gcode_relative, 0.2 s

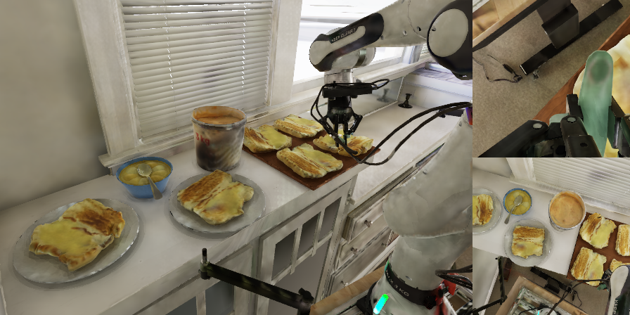R 381 -106 99, -38 8 -92, 56 81 -16, 21. Camera -224 604 543, 76 -41 -50, -46 -89 2

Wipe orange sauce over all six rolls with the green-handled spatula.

G91 G1 X-12.5 Y-3.5 Z-4.0 A0.1 B-0.1 C-0.1 S0.0
